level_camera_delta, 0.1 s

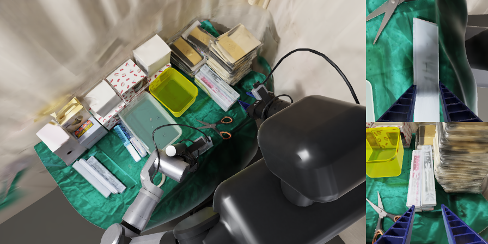R 238 1013 360, -56 60 56, 70 0 71, 45. L 38 1130 149, 34 90 25, 59 0 -81, 37. Camera 1145, 0 97 25, 100 0 0

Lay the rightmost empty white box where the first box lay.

R500500500500500500501 L500501500500500500521
